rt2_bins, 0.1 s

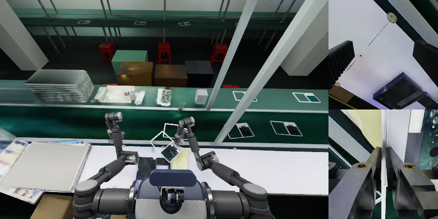R 472 -89 110, 0 0 -100, -70 71 0, 6. L 457 425 176, -4 1 -100, 67 -74 -4, 74. Camera -67 32 1263, 63 1 -77, 2 -100 1

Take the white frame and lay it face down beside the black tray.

0 128 128 128 128 128 128 255 134 121 130 129 125 128 0
